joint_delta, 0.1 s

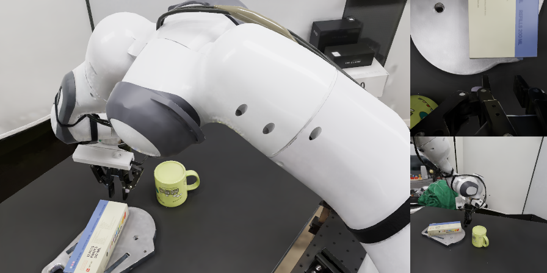R joints 14 62 -24 -87 47 130 29, 637 -46 56, -10 22 -97, 91 42 0, 34. Camera 58 344 851, 45 -59 -67, -80 -60 0

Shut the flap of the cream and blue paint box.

R508438468474484450500540
